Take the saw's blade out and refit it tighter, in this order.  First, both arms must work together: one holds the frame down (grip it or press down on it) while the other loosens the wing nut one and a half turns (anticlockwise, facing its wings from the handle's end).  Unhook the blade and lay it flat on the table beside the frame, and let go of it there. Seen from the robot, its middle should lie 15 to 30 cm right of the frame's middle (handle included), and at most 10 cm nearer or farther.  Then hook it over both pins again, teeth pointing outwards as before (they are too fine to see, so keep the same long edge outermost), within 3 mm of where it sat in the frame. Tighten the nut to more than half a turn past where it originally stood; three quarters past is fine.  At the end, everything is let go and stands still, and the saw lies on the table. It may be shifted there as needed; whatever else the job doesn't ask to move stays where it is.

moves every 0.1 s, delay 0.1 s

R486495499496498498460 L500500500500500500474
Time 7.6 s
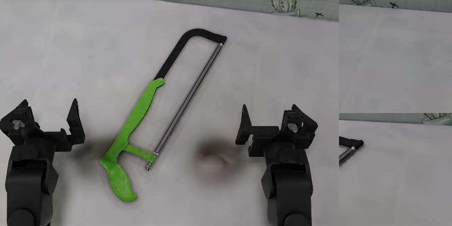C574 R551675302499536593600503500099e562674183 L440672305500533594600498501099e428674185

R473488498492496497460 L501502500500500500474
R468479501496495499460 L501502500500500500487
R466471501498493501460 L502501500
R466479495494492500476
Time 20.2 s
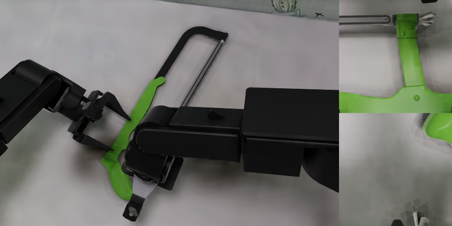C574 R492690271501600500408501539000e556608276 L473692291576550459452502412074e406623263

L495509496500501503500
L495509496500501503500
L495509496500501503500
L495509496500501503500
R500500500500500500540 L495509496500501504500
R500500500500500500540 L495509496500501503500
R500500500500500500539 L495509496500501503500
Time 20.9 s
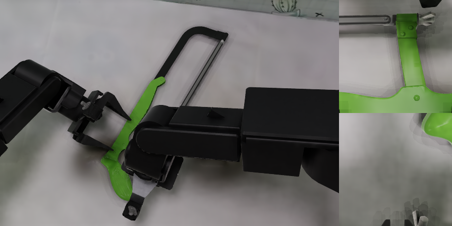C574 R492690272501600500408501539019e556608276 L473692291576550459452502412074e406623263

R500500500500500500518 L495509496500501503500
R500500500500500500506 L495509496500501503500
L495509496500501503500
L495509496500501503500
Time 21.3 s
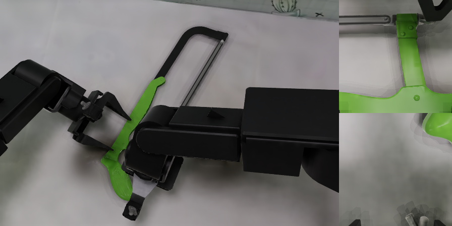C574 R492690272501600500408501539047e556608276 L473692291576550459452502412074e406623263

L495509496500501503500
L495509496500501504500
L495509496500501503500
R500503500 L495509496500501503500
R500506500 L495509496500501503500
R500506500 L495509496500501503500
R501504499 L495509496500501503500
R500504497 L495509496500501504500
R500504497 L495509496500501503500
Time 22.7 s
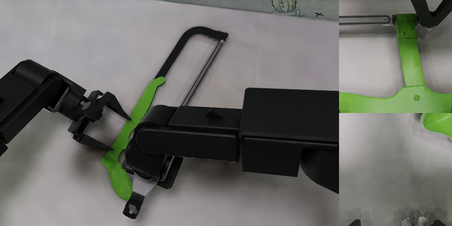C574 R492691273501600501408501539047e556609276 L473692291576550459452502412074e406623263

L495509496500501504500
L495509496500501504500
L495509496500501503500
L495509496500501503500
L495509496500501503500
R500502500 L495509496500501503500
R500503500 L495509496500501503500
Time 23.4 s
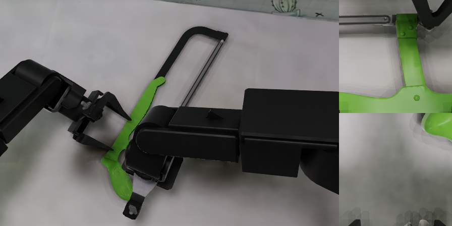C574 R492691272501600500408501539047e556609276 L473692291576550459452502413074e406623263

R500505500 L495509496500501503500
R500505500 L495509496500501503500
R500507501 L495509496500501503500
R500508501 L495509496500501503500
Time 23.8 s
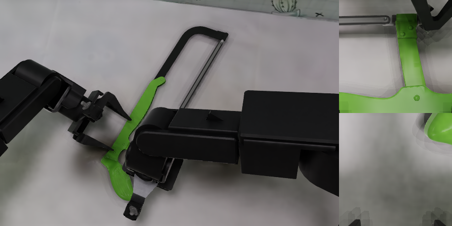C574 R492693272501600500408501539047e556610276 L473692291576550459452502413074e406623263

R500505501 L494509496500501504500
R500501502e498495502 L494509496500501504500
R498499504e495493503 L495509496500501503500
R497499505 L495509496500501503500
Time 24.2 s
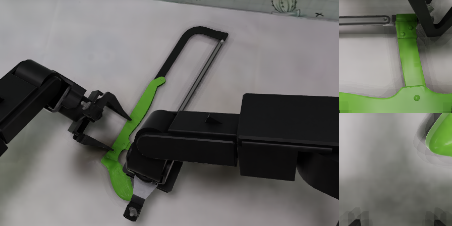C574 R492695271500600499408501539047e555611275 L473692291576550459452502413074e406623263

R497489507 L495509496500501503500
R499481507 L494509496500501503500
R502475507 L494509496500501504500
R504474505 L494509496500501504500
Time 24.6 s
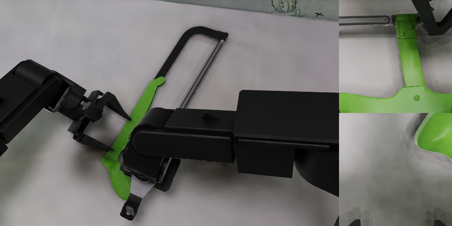C574 R491692272501600499409501541047e554609276 L473692291576550459451502413074e406623263

R503483501 L495509496500501503500
R504491501 L495509496500501503500
R505496502 L494509496500501504500
R505496503 L494509496500501504500
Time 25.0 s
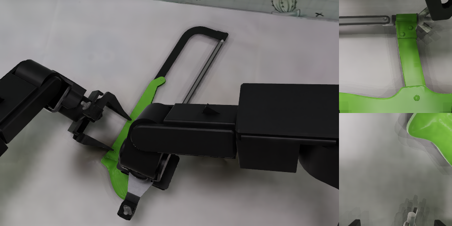C574 R490688272501600500408501540047e554605277 L473692291576550459451502413074e406623263

R505496503 L494509496500501503500
R505496502 L495509496500501503500
R504496502 L494509496500501504500
R502497502 L494509496500501504500
L494509496500501503500
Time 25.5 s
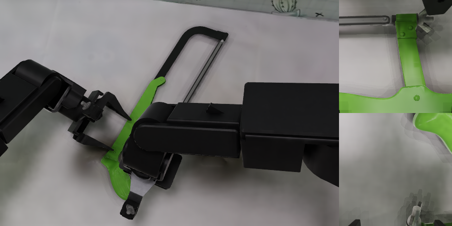C574 R492687272501600500408501539047e555605277 L473692291576550459451502413074e406623263

L495509496500501503500
L494509496500501504500
L494509496500500504500
L494509496500500503500
L494509496
L494509496
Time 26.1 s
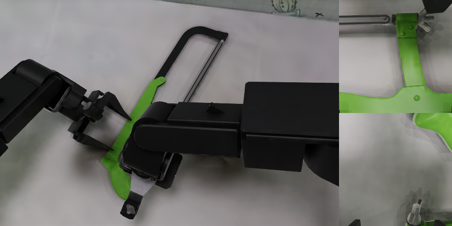C574 R492687272501600500408501539047e555604277 L473692291576551459451502413074e406623263

L494509496500501503500
L494509496500501503500
R501500500500500500460 L494509495500501503500
R502500499500500500460 L494509495499501503500
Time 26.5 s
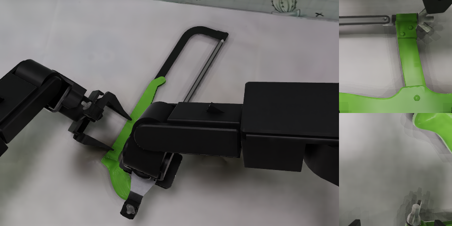C574 R492687272501600500408501539040e555604277 L473692292576551459451502413074e406623263

R502503500500500500468 L494509496500501503500
R501506500500500500488 L494509496500501503500
R500507499 L494509496500501504500
R500509499 L494509496500500504500
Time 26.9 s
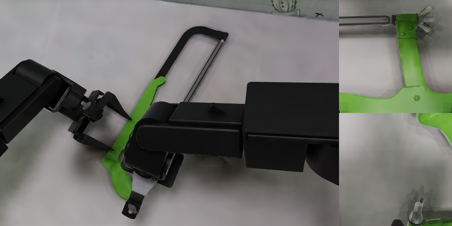C574 R492687273501600501408500539000e556604277 L473692292576550459451502413074e406623263

R500511498 L494509496500501503500
R499509497 L494509495
R499506498 L494509496499500503500
R499505500 L493509496499500504500
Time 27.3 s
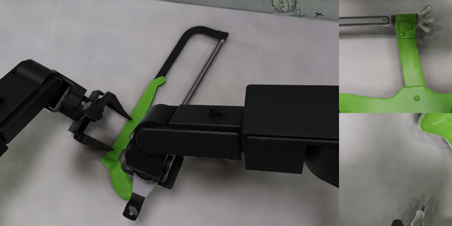C574 R492688272500600501408500538000e556606277 L474692292576550459451503413074e406623263

R499505500 L494509496499500504500
R499505500 L494509496500500503500
R499504500 L494509496500500503500
R499502500 L494509496499500503500
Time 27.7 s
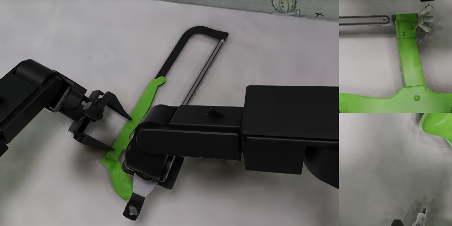C574 R492689272501600501408500539000e556606277 L474692292576551459451502413074e406623263

L493509495499500503500
L493509496499500503500
L493509496499500503500
L494509496500500503500
L494509496499501503500
L494509495499501503500
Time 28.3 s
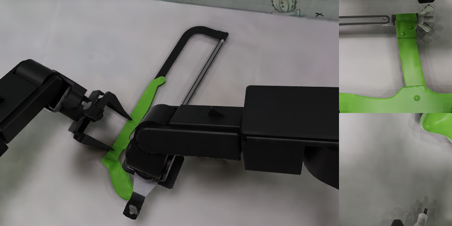C574 R493689272501600500408501539000e556606277 L474692292576551459451502413074e406623263

L493509496500500503500
L494509496500501504500
L494509496500501504500
R500500499500499500540 L494509496500500503500
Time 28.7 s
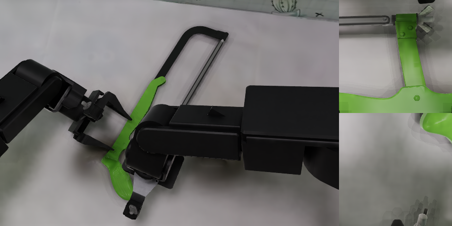C574 R493689272501600500408501539000e556606277 L474692292576550459451502413074e406623263

R500500500500499500540 L494509495500501503500
R500500500500500501537 L494509496500501503500
R499500500500501501517 L494509495500501503500
R500500500500500500505 L494509495500500503500
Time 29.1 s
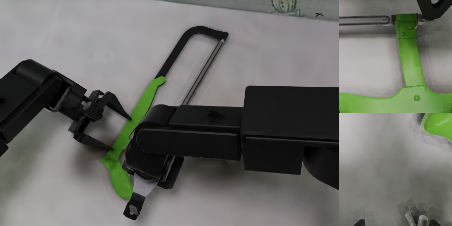C574 R493690272501600500408501539043e556607277 L474692292576550459451502413074e406623263

L493509496500500504500
L494509495499501503500
L494509495
L493509496500500503500
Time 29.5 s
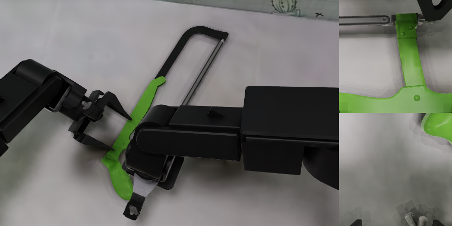C574 R493690272501600500408501539045e556607277 L474692292576550459451502413074e406623263

L493509496500500504500
R501503500 L494509495500501503500
R501506500 L494509495499501503500
R500507500 L493509495499500503500
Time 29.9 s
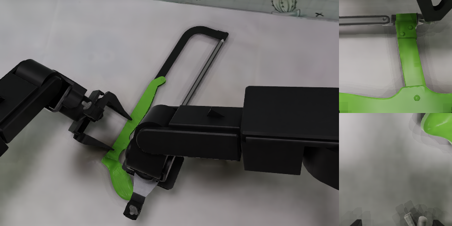C574 R493690272501600501408500539045e556607277 L474692292576551459451502413074e406623263

R500505499 L493510496500500503500
R500503500 L493509496500500503500
L493509495499500503500
L493509495499500503500
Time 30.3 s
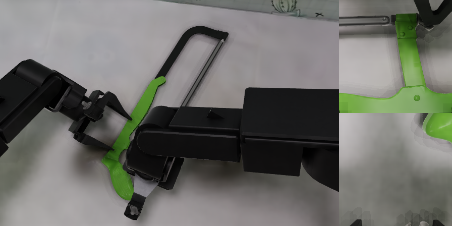C574 R493691272501600500408501539045e556608276 L474692292576551459451502413074e406623263

L493509495499500503500
L493509496500500503500
L493509495499500503500
L493509495499500503500
L493509496499500503500
L493509495499500503500
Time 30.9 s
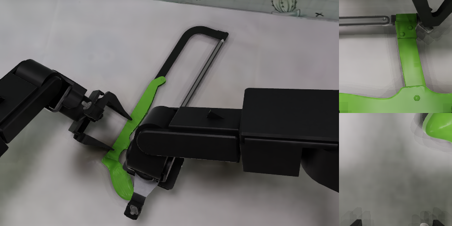C574 R493691272501600500408501539045e556608276 L474692292576551459451502413074e406623263

L493509496500500503500
L493509495499500503500
L493509495499500503500
R500501500500500500495 L493509496499500503500
R500503500500500500495 L493509496499500503500
R500504499 L493509496500500503500
R501504499 L493509495500500503500
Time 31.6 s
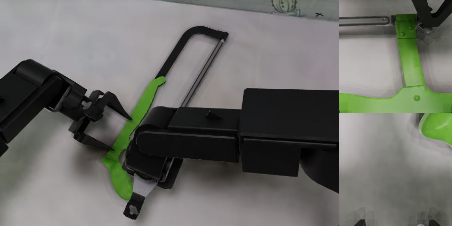C574 R492692272500600501408500539040e555608276 L474692292576551459451502413074e406623263

R501506500 L493509495499500503500
R501507500 L494509495499501503500
R501504500 L494509495499501503500
L493509496499500503500
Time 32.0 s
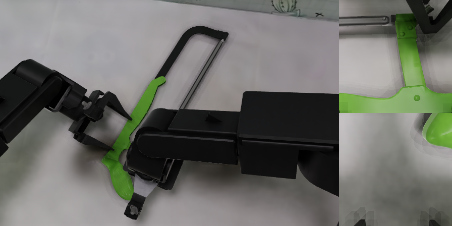C574 R492694272500600500408500539040e555610276 L474692292576551459451502413074e406623263

R498499502 L493509496500500503500
R496499503 L493509496500500504500
R496491503 L494509495499500503500
R498483502 L494509495
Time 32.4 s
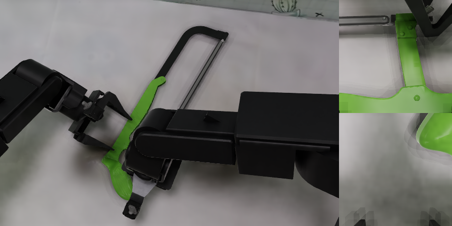C574 R491695272500600500408500539040e555610276 L474692292576551459451502413074e406623263

R501476502 L494509496
R504473504e505475506 L493509496
R503481500 L493509496499500503500
R505491500 L493509496499500503500
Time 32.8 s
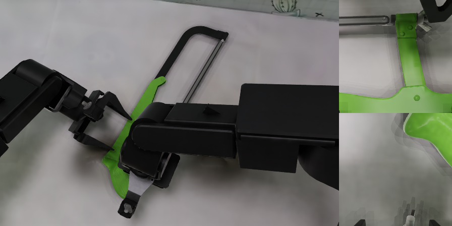C574 R490688273500600500408500540040e554606277 L474692292576551459451502413074e406623263

R506498499 L493509496499500503500
R506498498 L493509496499500503500
R506498498 L493509496499500503500
R506498498 L493509496499500503500
R505499498 L493509496499500503500
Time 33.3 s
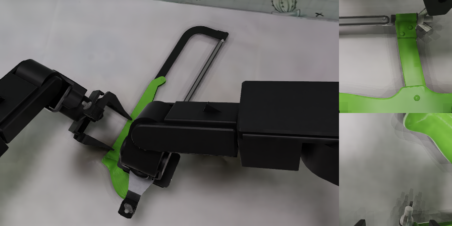C574 R491687273500600500408500539040e554604277 L474692292576551459451502413074e406623263

R503499500 L493509495499500503500
L493509496499500503500
L493509496499500503500
L493509496499500503500
L493509496499500503500
L493509496499500503500
L493509496499500503500
L493509496499500503500
R502500499500500500460 L493509496499500503500
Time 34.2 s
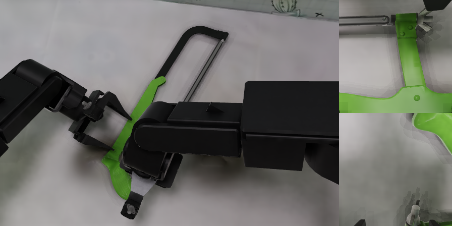C574 R492687272501600500408500539040e555603277 L474692292576551459451502413074e406623263

R503500498500499500460 L493509496499500503500
R502504498500499500475 L493509496499500503500
R500507500 L493509496499500503500
R500508499 L493509496499500503500
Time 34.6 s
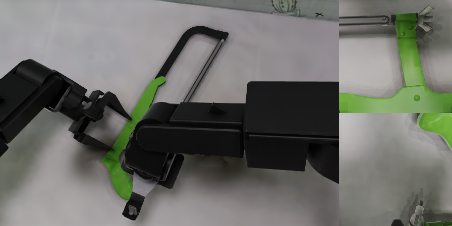C574 R492687272500600500408500539000e556604277 L474692292576551459451502413074e406623263

R500509499 L493509496499500503500
R500511498 L493509496499500503500
R499509498 L493509496499500503500
R499507499 L493509496499500503500
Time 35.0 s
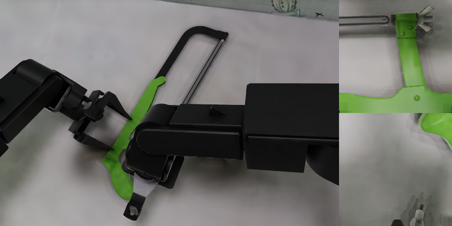C574 R492688272500600501407500538000e556604277 L474692292576551459451502413074e406623263

R499505500 L493509496499500503500
R499505500 L493509496499500503500
R499505500 L493509496499500503500
R499505500 L493509496499500503500
R499504501 L493509496499500503500
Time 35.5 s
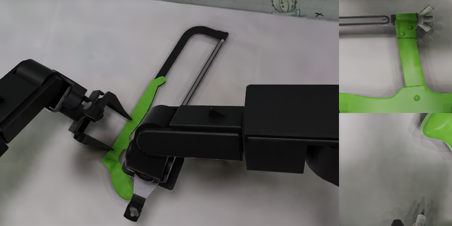C574 R492689271500600500407500538000e556605277 L474692292576551459451502413074e406623263

R500502501 L493509496499500503500
L493509496499500503500
L493509496499500503500
L493509496499500503500
L493509496499500503500
L493509496499500503500
R499500500500500500540 L493509496499500503500
R499500500500500500540 L493509496499500503500
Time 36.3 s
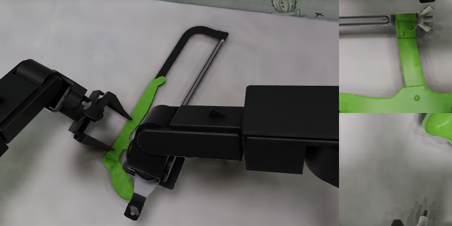C574 R493689272500600500408500539004e556606277 L474692292576551459451502413074e406623263

R499500499500500500539 L493509496499500503500
R497499500500501501519 L494509496500501503500
R498499499500500500506 L494509496500501503500
L494509495499500503500
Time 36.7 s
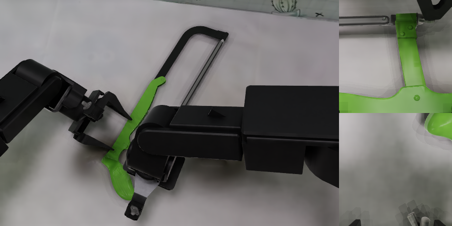C574 R493690272501600500408501539047e556606277 L474692292576551459451502413074e406623263

L494509496499500503500
L494509496500500503500
L494509496500500503500
L494509495499500503500
R500503500 L494509495
R500506500 L494509496
R500506500 L494509496499500503500
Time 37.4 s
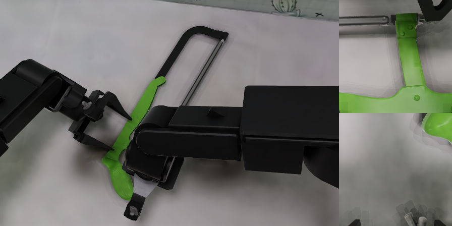C574 R493690272501600501408500538047e555606277 L474692292576551459451502413074e406623263

R500505499 L493509496499500503500
R501503499 L494509496499500503500
R501502500 L493509496499500503500
R501502499 L494509496499500503500
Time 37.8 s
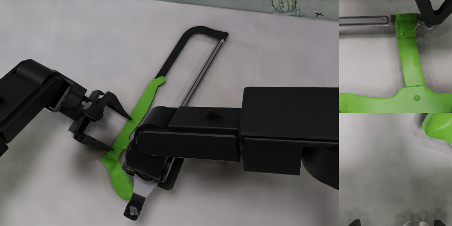C574 R493691272501600500408501539047e555607277 L474692292576551459451502413074e406623263

L494509496499500503500
L494509496499500503500
L494509496499500503500
L494509496499500503500
L493509496499500503500
L494509496499500503500
L494509496499500503500
L494509496499500503500
L493509496499500503500
L494509496500500503500
L494509495499500503500
L494509496
R500501500500500500495 L493509496
R500503500500500500495 L494509496499500503500
R500505500500500500494 L494509496500500503500
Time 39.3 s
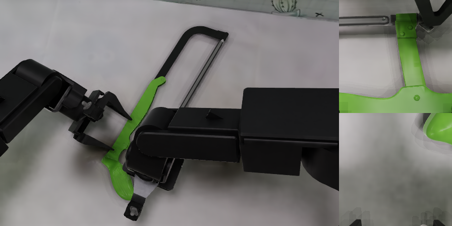C574 R492691272501600501408500539044e555607277 L474692292576551459451502413074e406623263

R500505500 L493509496500500503500
R500507500 L494509496
R500508501 L495509495
R500505501 L494509495
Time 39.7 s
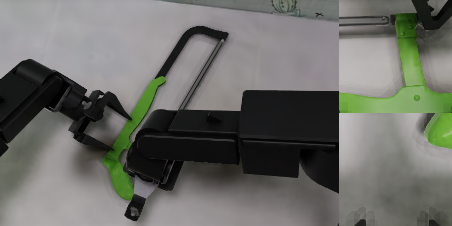C574 R492694272500600501408500539040e555609276 L474692292576551459451502413074e406623263

L494509495
R497500502 L495509495
R495500503 L495509495
R495491503 L495509495
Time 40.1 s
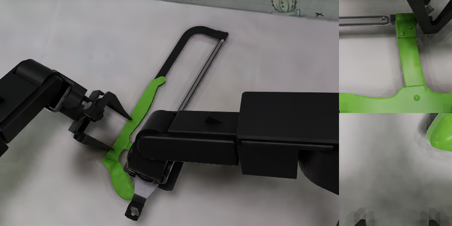C574 R492695272500600501408500539040e555609276 L474692292576551459451502413074e406623263

R495482502 L495509495
R497475502 L495508495
R499471505 L494509495
R499478503 L495509495
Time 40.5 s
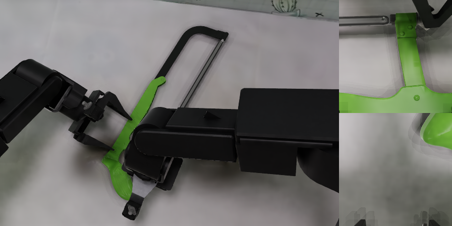C574 R492691272502600500408502540040e554607277 L474692292576551459451502413074e406623263

R499488501 L495509495
R500493502 L495509495
R500493502 L495509495
R500494503 L495509495
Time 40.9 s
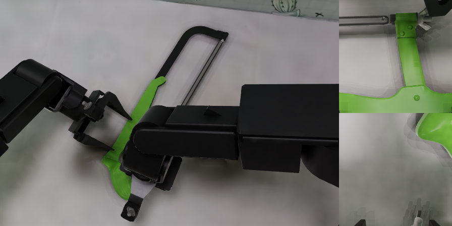C574 R492689271501600500408501539040e554605277 L474692292576551459451502413074e406623263

R500495503 L495509495
R499497501 L495509495
R500498500 L494509495
L494509495
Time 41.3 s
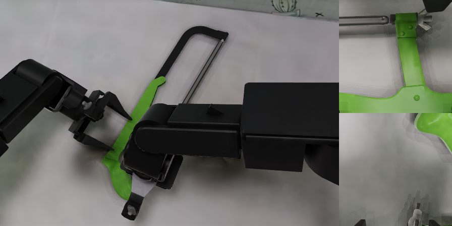C574 R492687272501600501408500539040e555604277 L474692292576551459451502413074e406623263

L495509495
L495509495
L495509495
L495509495
R501499500500500500460 L495509495
R501499499500500500460 L495509495
R501502500500500500475 L495509495
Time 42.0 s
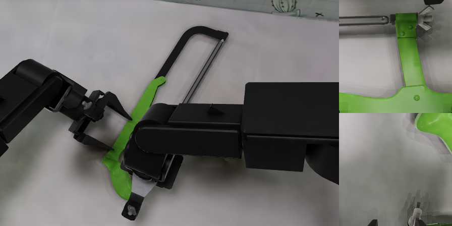C574 R492687272501600501408500539015e555604277 L474692292576551459451502413074e406623263

R500506500 L494509495
R500507499 L495509496
R500509500 L495509495
R500511499 L494509495
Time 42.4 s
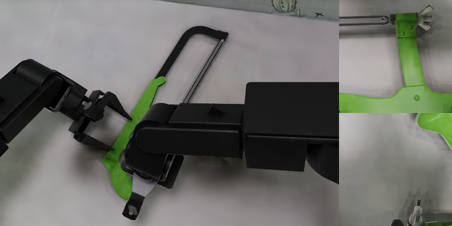C574 R492687272500600502408500538000e556604277 L474692292576551459451502413074e406623263

R500509498 L494509496
R500507499 L495509495
R500505500 L494509495
R499505500 L494509495
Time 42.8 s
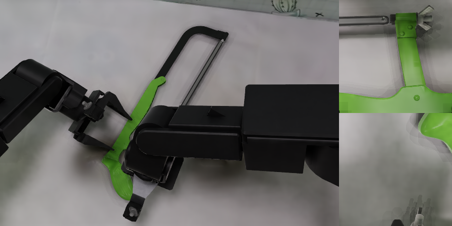C574 R492688272500600501407500538000e556605277 L474692292576551459451502413074e406623263

R499505500 L495509495
R499505500 L495509495
R500504501 L495509495
R499503501 L495509495
L495509495
L495509495
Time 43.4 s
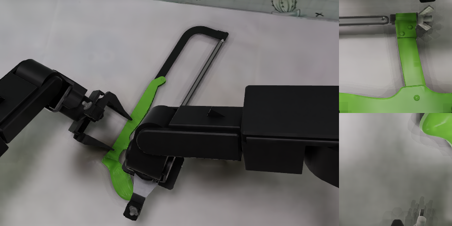C574 R493689272501600501408500539000e556606277 L474692292576551459451502413074e406623263

L494509495
L494509495
L495509495
R499500499500500500532 L495508495
R499500499500500500532 L495509495
R499500499499500500525 L495509495
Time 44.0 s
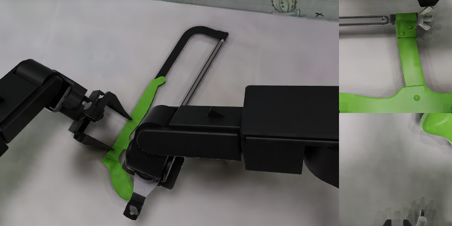C574 R493690272501600501408501539017e556606277 L474692292576551459451502413074e406623263

R499500499500500501506 L495509495
L495509495
L495509495
L495509495
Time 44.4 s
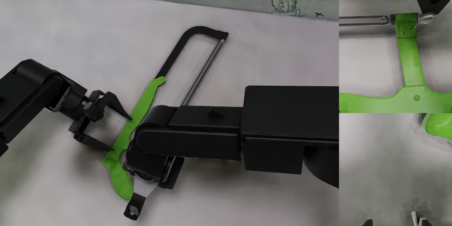C574 R493690272501600500408501539031e556606277 L474692292576551459451502413074e406623263

L495509495
L495509495
L494509495
L494509495
L495509495
L495509495
L495509495
L495509495
L495509495
L494509495
L494509495
L495509495
L495509495
L495509495
R501497500 L497503498
R501494500 L500497500
R501490501 L499493500
